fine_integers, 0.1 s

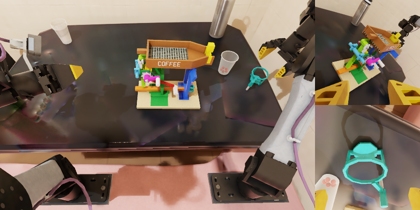R 415 -433 95, 3 23 -97, -93 -34 -11, 86. L 247 221 237, 62 -77 -17, -58 -59 56, 37. Camera -81 11 547, 57 -1 -82, -1 -100 0
41521,-43342,9491,-24109,16593,1563,8605,24665,22057,23676,18756,-2762,11731,3704

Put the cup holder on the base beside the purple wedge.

42508,-43499,8630,-24120,16537,1085,8654,24681,22068,23683,18757,-2779,11748,3618
